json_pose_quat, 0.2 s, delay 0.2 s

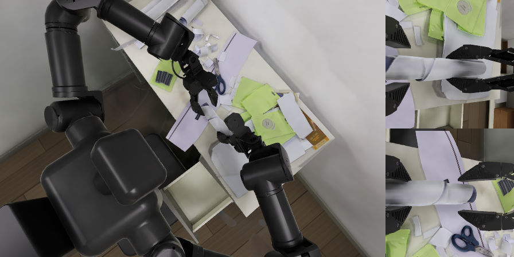R 382 -47 113, -3 50 -87, 100 3 -1, 37. L 383 65 128, 2 -57 -82, -100 -3 0, 56. Camera 175 -107 997, 12 16 -98, 80 -60 0
{"right": {"position": [0.382, -0.047, 0.113], "rotation": [0.190, -0.673, -0.693, -0.177], "gripper": 0.037}, "left": {"position": [0.383, 0.065, 0.128], "rotation": [0.207, 0.685, -0.664, 0.215], "gripper": 0.056}}

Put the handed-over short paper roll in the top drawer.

{"right": {"position": [0.329, -0.081, 0.100], "rotation": [0.221, -0.690, -0.674, -0.144], "gripper": 0.022}, "left": {"position": [0.397, 0.136, 0.171], "rotation": [0.191, 0.735, -0.609, 0.230], "gripper": 0.057}}
